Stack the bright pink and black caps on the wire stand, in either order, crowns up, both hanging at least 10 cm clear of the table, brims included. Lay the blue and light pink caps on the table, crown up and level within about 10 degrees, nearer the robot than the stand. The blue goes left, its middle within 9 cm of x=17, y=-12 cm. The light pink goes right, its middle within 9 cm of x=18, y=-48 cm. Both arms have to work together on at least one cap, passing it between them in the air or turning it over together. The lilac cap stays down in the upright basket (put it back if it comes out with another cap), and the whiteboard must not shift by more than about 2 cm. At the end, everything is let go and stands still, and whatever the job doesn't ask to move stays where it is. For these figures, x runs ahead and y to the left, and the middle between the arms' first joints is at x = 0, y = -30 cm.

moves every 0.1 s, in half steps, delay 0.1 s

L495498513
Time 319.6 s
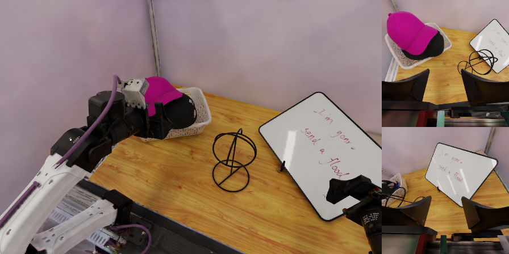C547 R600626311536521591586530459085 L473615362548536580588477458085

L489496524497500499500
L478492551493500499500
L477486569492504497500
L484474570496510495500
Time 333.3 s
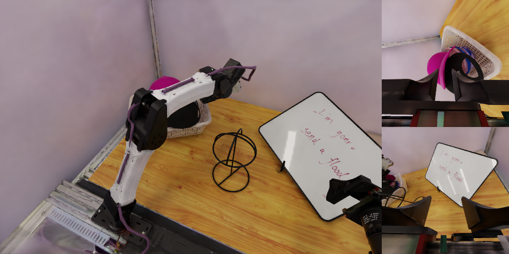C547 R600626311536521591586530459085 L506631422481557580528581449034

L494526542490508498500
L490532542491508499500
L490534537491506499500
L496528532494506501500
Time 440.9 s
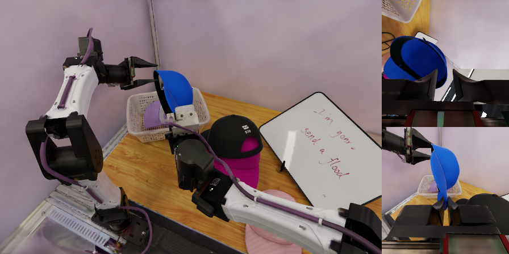C547 R491609354487495599599495513006 L470595397582533547492425566041

R501504497
R501504497
R501504497
R501504497
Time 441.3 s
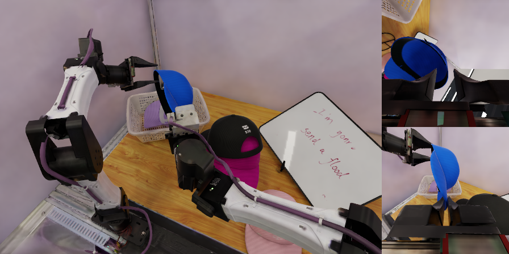C547 R491609354487495599599495513006 L470596397582533547492426566044

R501504497
R501504497
R501504497 L485494491
R501506497 L471488482
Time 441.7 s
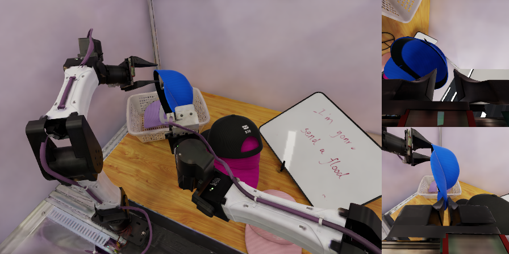C547 R491609354487495599599494513006 L470595397582533547491426567044

R499514494501500491495 L451476473498500501500
R499520487502498484495 L438462468501496502500
R496538476506496469495 L438440477503488501500
R495550467508494457495 L441438490498482501500
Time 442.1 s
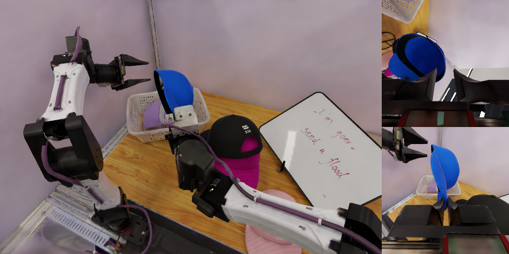C547 R491611353487494599599489513006 L461590394579532552488425565044

R489554459511490450495 L455446502495480498500
R484546459515488448495 L466450506495480498500
R485542461516488447495 L478476509492486497500
R488540462518490446495 L486492508490490498500
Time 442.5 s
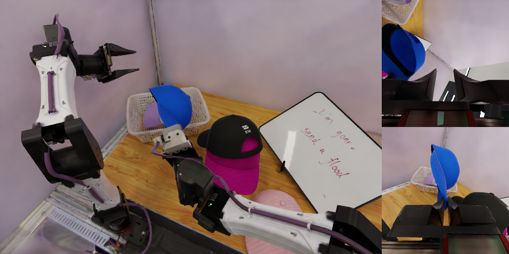C547 R490620348480494598592464516006 L455582394575531559482424563044

R486544462518490445495 L490498507492492501500
R485552461518488445495 L490498507494494502500
R484556463517488443495 L490498507494494502500
R486556462517488443495 L491500508496494502500
